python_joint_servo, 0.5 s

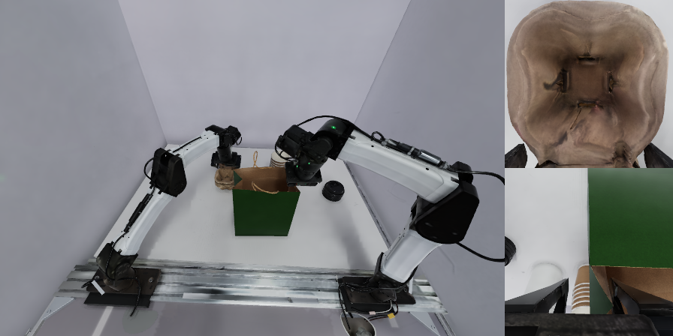R joints 55 98 103 -80 17 49, 245 -135 252, 37 3 -93, -8 100 1, 40. L joints -30 151 147 -71 -8 -28, 499 135 80, 30 -1 -95, -3 -100 0, 92. Camera -177 12 696, 74 0 -67, 3 -100 3
right.servo_j([0.953, 1.713, 1.796, -1.397, 0.292, 0.851])
right.gripper.move(0.040)
left.servo_j([-0.530, 2.633, 2.569, -1.232, -0.141, -0.493])
left.gripper.move(0.092)

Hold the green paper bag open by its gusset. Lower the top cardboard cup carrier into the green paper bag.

right.gripper.move(0.003)
left.gripper.move(0.067)
